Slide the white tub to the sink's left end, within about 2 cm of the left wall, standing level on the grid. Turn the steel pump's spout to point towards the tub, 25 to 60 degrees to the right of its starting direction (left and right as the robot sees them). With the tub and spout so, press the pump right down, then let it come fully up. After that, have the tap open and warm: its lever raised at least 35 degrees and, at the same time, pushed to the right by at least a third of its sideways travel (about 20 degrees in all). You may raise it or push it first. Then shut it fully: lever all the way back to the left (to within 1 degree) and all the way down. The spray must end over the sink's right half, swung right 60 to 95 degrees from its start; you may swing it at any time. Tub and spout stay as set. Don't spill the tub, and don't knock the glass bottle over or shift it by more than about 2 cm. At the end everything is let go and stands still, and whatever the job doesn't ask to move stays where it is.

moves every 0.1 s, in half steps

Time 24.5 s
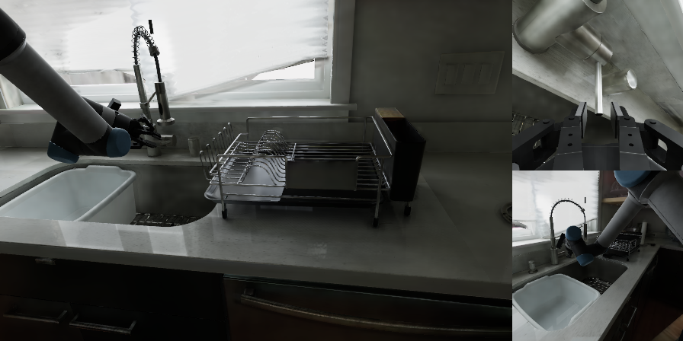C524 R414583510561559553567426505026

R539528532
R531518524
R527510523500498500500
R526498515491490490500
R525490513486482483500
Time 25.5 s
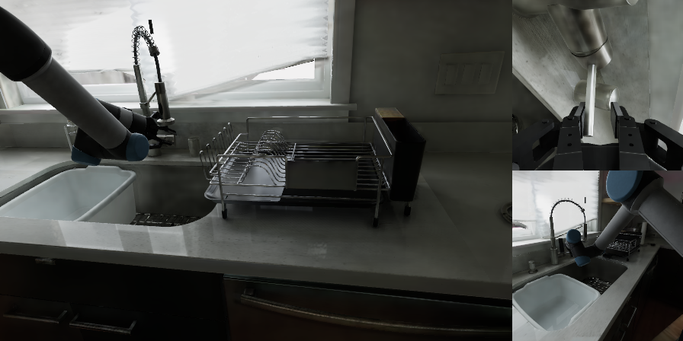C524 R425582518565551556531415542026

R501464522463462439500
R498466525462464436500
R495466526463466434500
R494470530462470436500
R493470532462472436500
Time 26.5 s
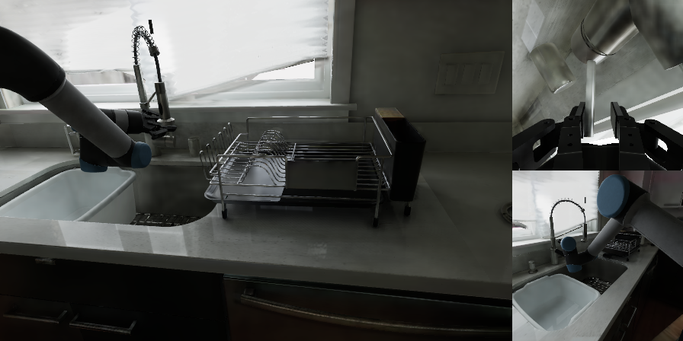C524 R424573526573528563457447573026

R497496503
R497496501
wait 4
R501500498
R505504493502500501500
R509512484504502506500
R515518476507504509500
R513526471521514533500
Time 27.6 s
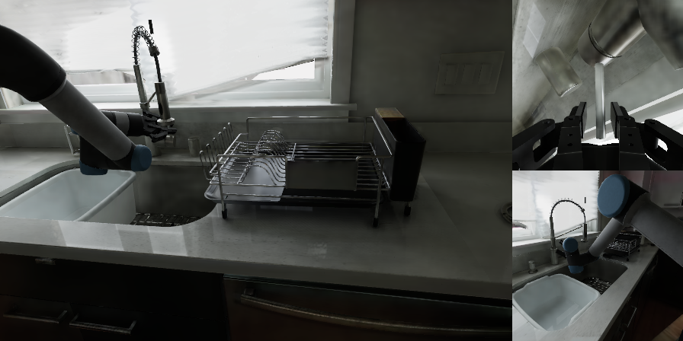C524 R425576524572529563460442572026

R511528470532522553500
R506530472542530570500
R505532474542532570500
R503532477541536567500
R502532479538538564500
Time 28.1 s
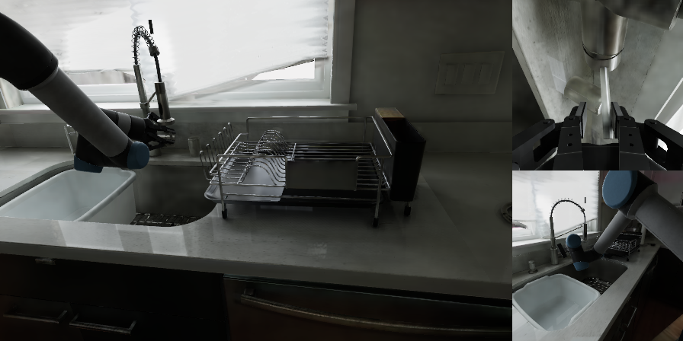C524 R424583519567546559512416552026

R501530483534538558500
R500530485531536555500
R493524486528534547500
R487518486527532540500
R480512485523528532500
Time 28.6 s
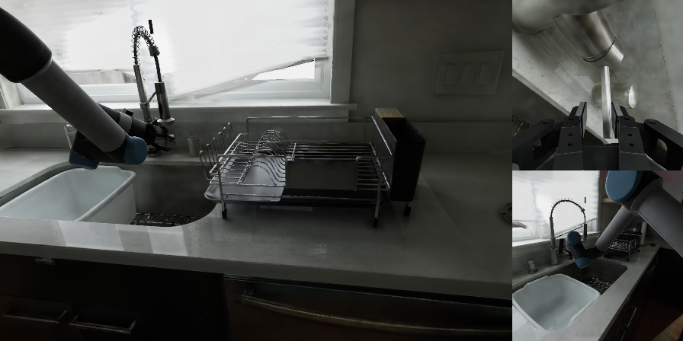C524 R422588516562557554555419523026

R478510486523526527500
R481506490517520520500
R485506494513516514500
R490506493511512511500
R487506494511512511500
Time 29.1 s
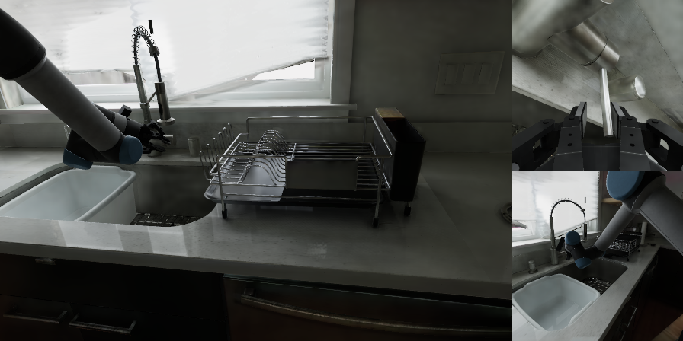C524 R418589515561558554567426503026

R487508494509510510500
R489506495507510509500
R493506495504506506500
R495508496
R495510496
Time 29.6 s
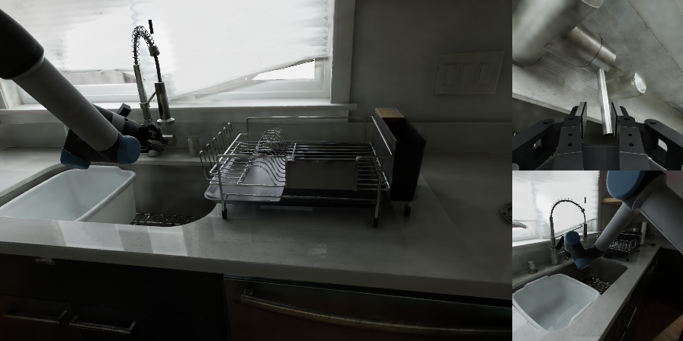C524 R417588515561558554571429495026

R495510496
R495510496
R495510496
R495510496
R495510496
R495510496
R495510496
R495510496
R495510496
R495510496
R502506496493494497500
R510500498488490493500
R508492492486490492500
R505484489490492493500
R484470476495496496500
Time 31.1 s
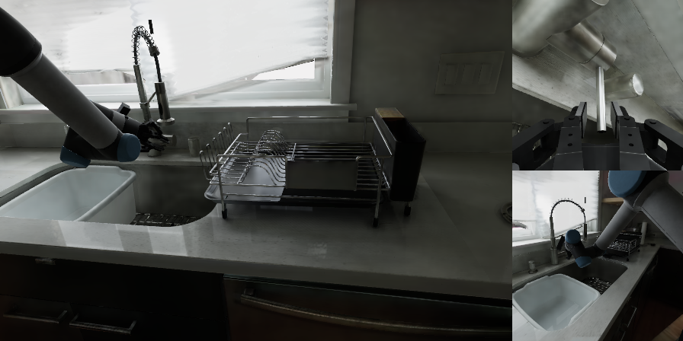C524 R417587514561559553567426504026

R467460464
R451448453498500499540
R446442449500500500540
R457452458500500500540
R470466470500502500540
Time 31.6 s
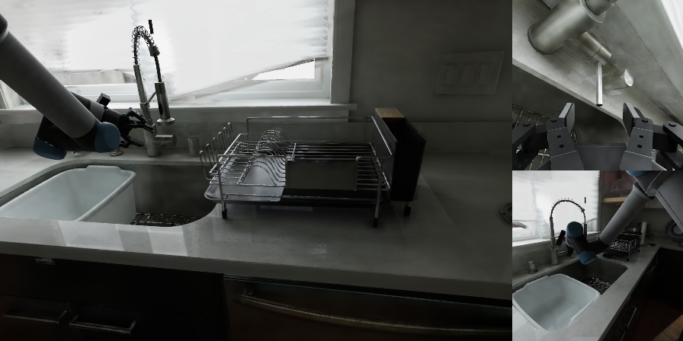C524 R407577505561559554567426505057

R488484486500502500534
R496492494500502500521
R503498497500500500509
R503498497
R503498497
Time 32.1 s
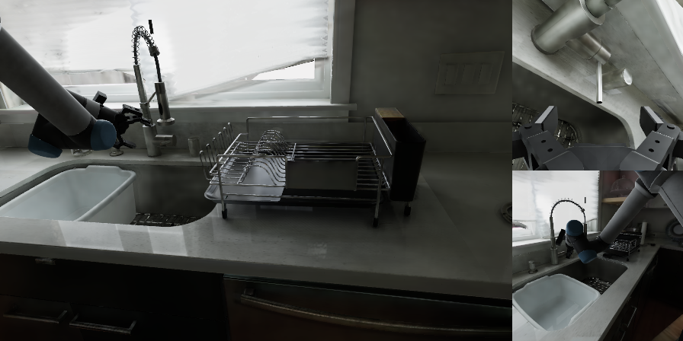C524 R406575503561559553567426505085

R503498497
hold
hold
hold
hold
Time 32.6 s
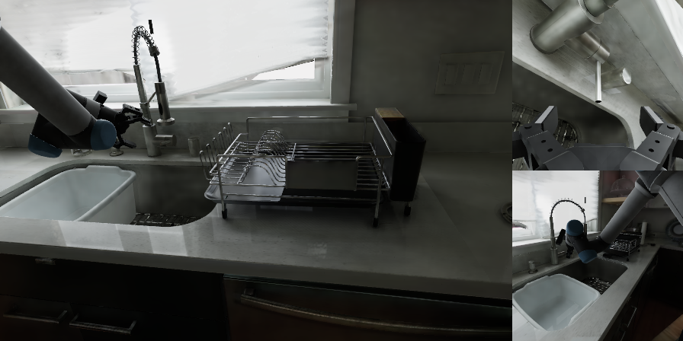C524 R406575503561559553567426505085

hold
hold
hold
hold
hold
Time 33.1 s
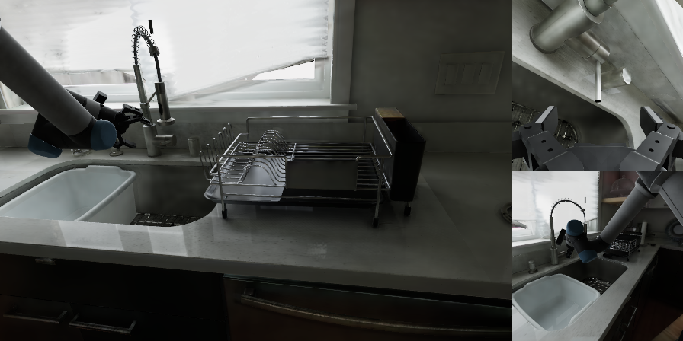C524 R406575503561559553567426505085

hold
hold
hold
hold
hold
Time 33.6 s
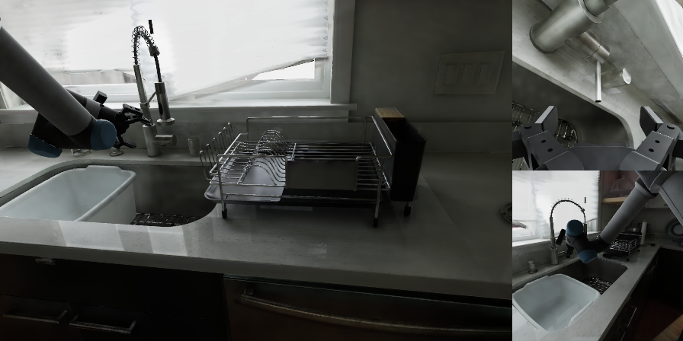C524 R406575503561559553567426505085

done
